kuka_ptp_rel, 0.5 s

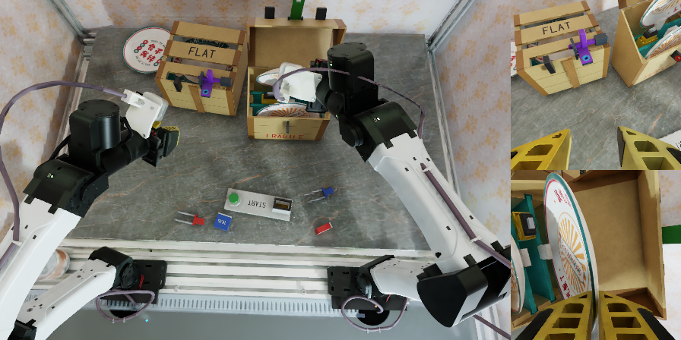R joints 25 85 79 -28 6 -67, 414 -130 287, 79 26 -55, 60 -16 78, 4. L joints -17 60 57 -35 6 6, 300 178 249, 70 -36 -62, -45 -89 0, 37. Camera 10 -29 844, 32 2 -95, 3 -100 -1

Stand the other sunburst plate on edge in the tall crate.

R: PTP_REL {A1 -2.08, A2 6.57, A3 7.47, A4 -8.03, A5 -3.16, A6 0.62}
R: GRIP(0.0)
L: GRIP(35.7)
